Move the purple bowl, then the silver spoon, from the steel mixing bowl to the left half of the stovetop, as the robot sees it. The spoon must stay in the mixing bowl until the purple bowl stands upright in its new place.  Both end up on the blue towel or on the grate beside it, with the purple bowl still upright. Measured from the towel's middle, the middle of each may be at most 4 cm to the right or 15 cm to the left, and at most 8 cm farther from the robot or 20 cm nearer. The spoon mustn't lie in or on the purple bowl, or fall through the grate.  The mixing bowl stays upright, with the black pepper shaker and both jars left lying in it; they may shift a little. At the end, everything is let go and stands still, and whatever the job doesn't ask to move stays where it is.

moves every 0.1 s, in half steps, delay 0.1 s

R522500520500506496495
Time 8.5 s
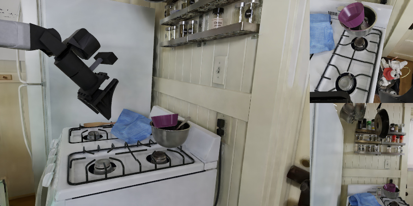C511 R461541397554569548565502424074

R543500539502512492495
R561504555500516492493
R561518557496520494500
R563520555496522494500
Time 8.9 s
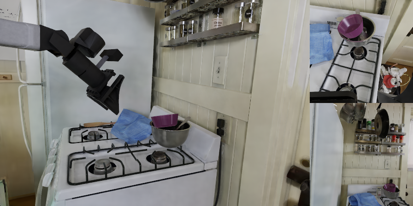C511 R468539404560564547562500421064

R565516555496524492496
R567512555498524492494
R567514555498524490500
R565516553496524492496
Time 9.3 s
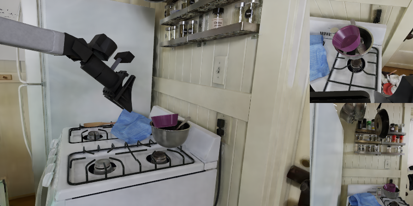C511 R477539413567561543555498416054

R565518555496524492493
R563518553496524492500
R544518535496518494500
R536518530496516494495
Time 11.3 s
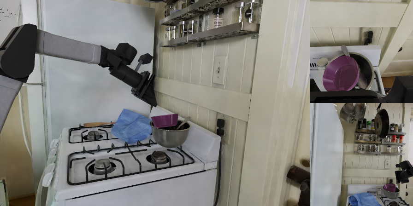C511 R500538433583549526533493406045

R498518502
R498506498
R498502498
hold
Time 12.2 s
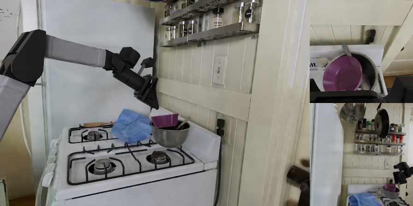C511 R503541437583550525533492406045

R572516507
R560522505
R552526509498494498500
R538534507498492500500
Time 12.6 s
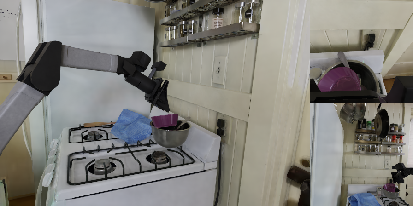C511 R514544439584549523531492405045

R532536508498492500500
R528534504498494500500
R526530502
R522524500
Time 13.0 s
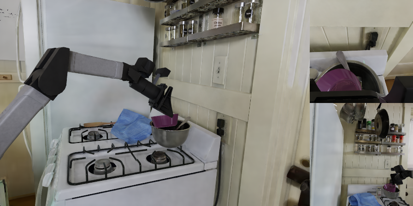C511 R517549440583550524532492406045

R518520498
R516514496500496500487
R512512496498496500487
R510514494498496502495
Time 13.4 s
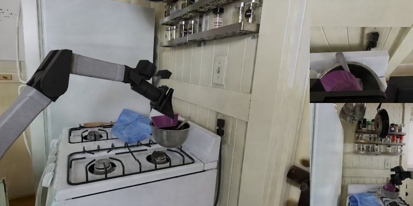C511 R519551441584549524532492405032

R510514494498496502505
R510514494
R510514494
R508514494
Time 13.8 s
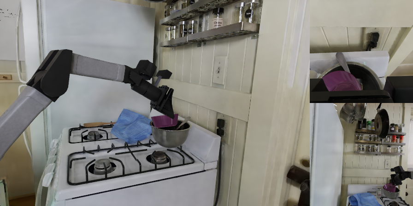C511 R519551441584548525532493406033

R504512496498496502466
R500510500498498502466
R498508500498498502482
R498508500
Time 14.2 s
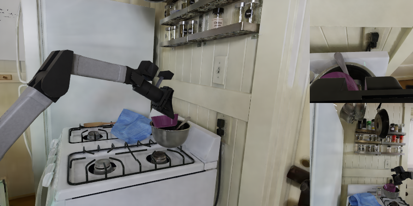C511 R520552440583549526533492406004

R498508500
R498508498
R498486498
R498464498
R500436500
R504412506
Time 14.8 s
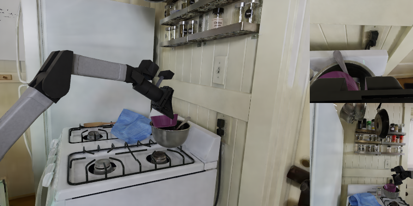C511 R520551439582552524534490406004

R506406510508500492496
R506408510510500488496
R504432506510500490496
R502456504506500494496
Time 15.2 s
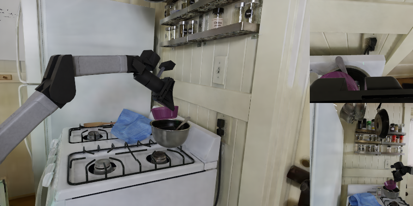C511 R520542440582552525534490407004

R500474504504500496496
R502474504506500496496
R500470504506502494496
R500468504506502494496
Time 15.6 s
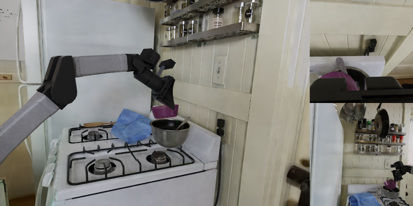C511 R520542440582552525534490407004

R500468504506502494496
R502474500506502496496
R500488498
R498496498
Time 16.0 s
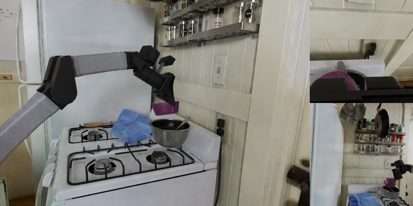C511 R521538440583550526534491406004

R498496498
R500496498
R500496498
R500496498
R500494500
R500496500
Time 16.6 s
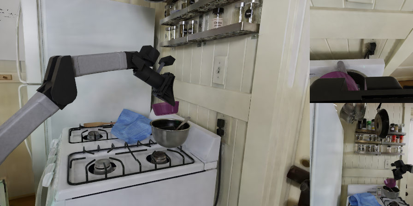C511 R520538440583550526534491406004

R500496500
R500496498
R500496498
R478498508502498500496
R454498519504494504496
R426502523506490508496
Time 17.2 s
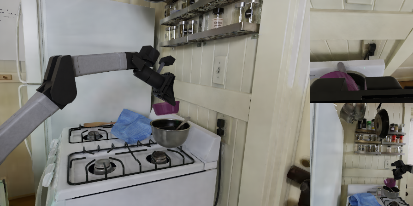C511 R520539440583550525533492406004

R406488535510486506496
R397476541514486506496
R424472529512488504496
R428480525512488506496
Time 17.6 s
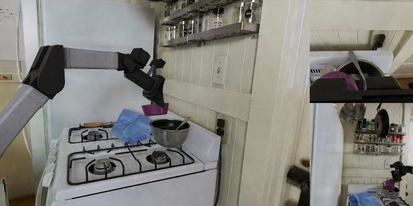C511 R510542444580552529537495407004

R422492525510488508496
R408502529510486510496
R424498529510486508496
R420498531510486508496
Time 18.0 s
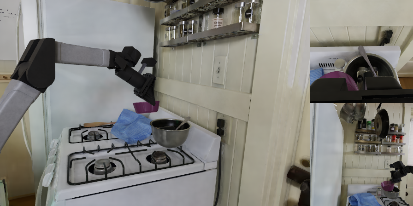C511 R499541449577552535541500409004

R418502527512488508496
R408508527512486510496
R424504523508488508496
R424510523508488508496
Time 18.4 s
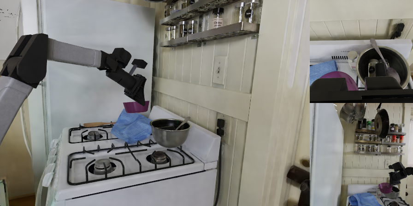C511 R488542454574553541546505411004

R424516523510488508496
R410524523510488510496
R426516519508488508496
R426520519508490508496
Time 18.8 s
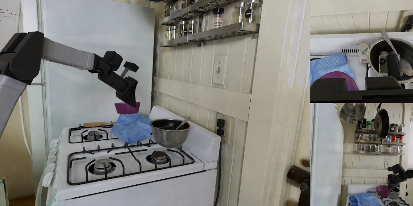C511 R478546458571553546549510414004

R426524517508490508496
R416532517508488510496
R432524513506490508496
R432528513506490508496
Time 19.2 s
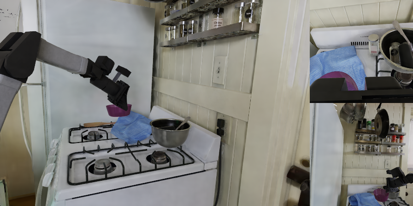C511 R470550462568553551552514416004

R430530513508492506496
R424534513506490508496
R416542515504490508496
R418542515506490508496
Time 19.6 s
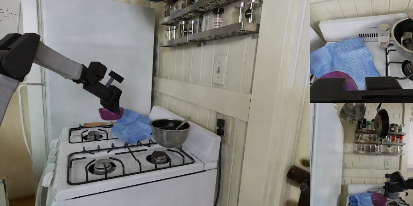C511 R461556466564553555555518419004

R438532507506494506496
R444538503504494506496
R450538505504496504496
R458534499
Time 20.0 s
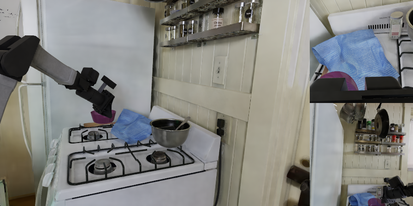C511 R450562470560552561558523422004

R464544496
R474550494
R478558492494498504496
R480558488492498504496
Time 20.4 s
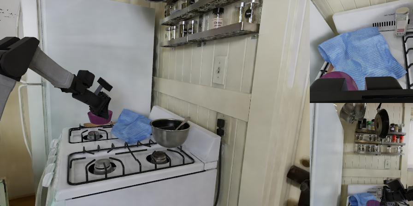C511 R446564472559550563559526424004

R482562490490498504496
R482566490490498504496
R482570488490498504496
R482570486488498504496
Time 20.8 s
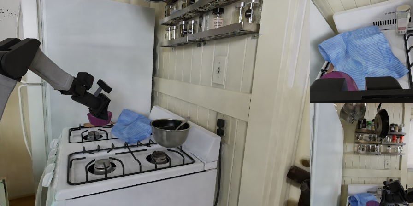C511 R446566473559549564559528424004

R484564486488498502496
R484562488490498502496
R484562488490498502496
R484560486488498504496
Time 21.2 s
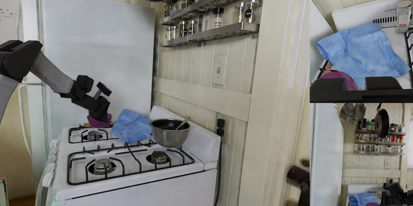C511 R445569473559549564559528424004

R486556484488498504496
R486550484488498502496
R486548484488496502496
R486548484488496502496
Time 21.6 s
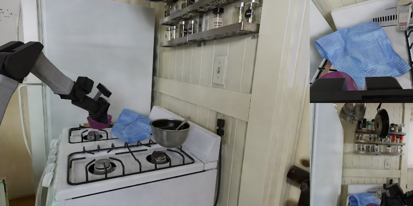C511 R445570473559549563558528424004

R486548484488496502496
R488540488490496502496
R490524494494498502496
R494508498
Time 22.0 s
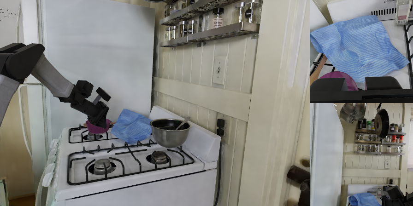C511 R444575472559553562559525423004

R496504500
R496504500
R496504500
R498504498
R498504498
R498504500
R498504498
R498504498
R498502498
R498504498
R498502500500498500532
R498502498500498500532
R498500500500498500526
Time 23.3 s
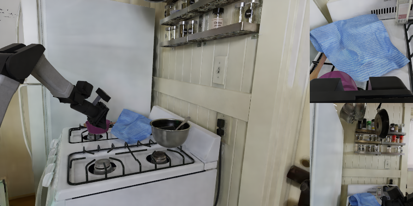C511 R443577471558553561559525423021

R504490506
R506486506
R506488506
R506488506
R506488506
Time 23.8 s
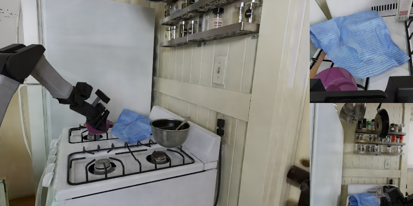C511 R443578471557554561559524423037

R506466504
R506442504
R506398506
R508350514510502498500
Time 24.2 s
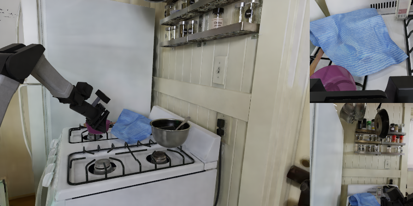C511 R442578470557557560559522423037

R508356518516502496500
R524338512522500492500
R538342493516498492500
R556374477512494490500
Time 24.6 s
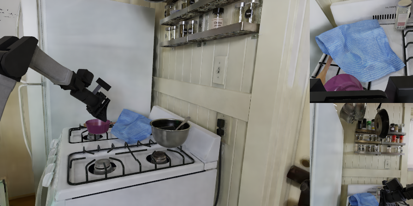C511 R443564471556558559560521423037

R580396469514494488500
R585422459512492488500
R581444455508490488500
R571460451504488488500
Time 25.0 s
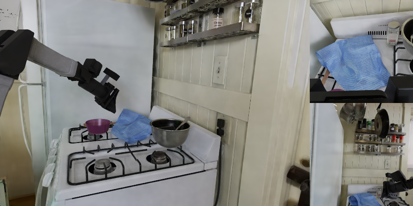C511 R456552467558552562561522424037

R567474447500486490500
R565478447500486490495
R567478447502486490495
R565474447502486488500
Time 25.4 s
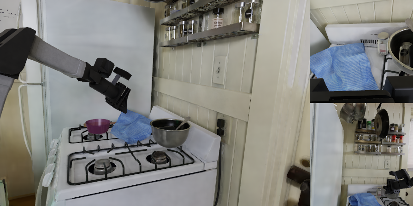C511 R469552460558550565565520427031

R565470447502486488500
R565468449502486488500
R565470451502486488500
R567472453502484488500
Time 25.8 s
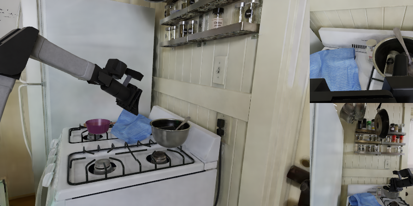C511 R481551453557548567568517429031

R569474455502484486500
R571474459502486486500
R576478463502486486500
R580482467502486488500
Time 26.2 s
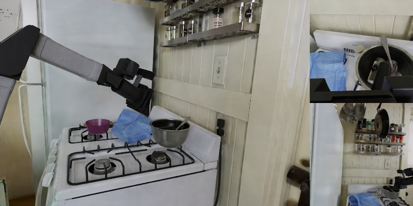C511 R494550444556545570573514433031

R578484467502486488500
R554484479502488490500
R544482483502488490495
R544480485502490490495
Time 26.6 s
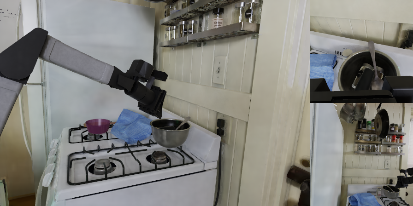C511 R505550438555543572576511436031

R544480485502490492500
R544484481502494492500
R536488482502496494500
R528490486502496496500
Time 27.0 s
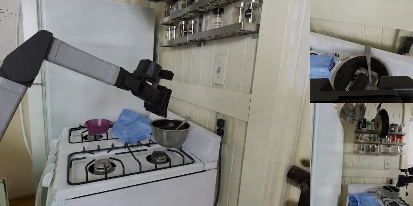C511 R511549435553541575579509439025

R526486492502496496500
R526484492502498494500
R526484490
R526488488500498496500
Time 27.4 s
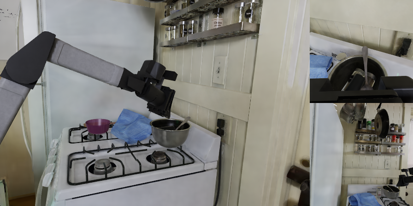C511 R513549434552540576580509441025

R528488488
R522490488
R516490492
R512490496
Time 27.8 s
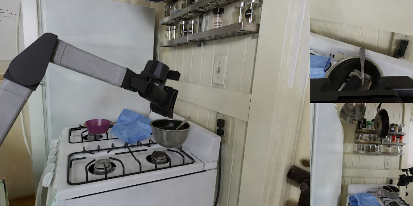C511 R516549433551540576581508442025

R510490496
R510490496
R510490496
R510492496
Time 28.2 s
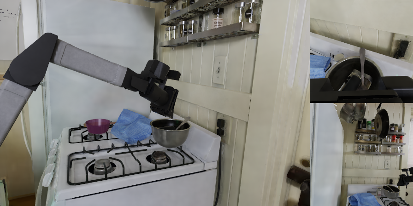C511 R516548433551539577581508442025

R508496496
R504500496
hold
hold
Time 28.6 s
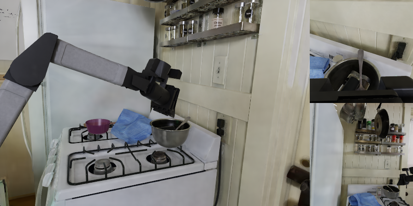C511 R517547432552539576581507442025

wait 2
R510506518500500496500
R522510536500502494500
R535520558500504494500
R543524567500506492500
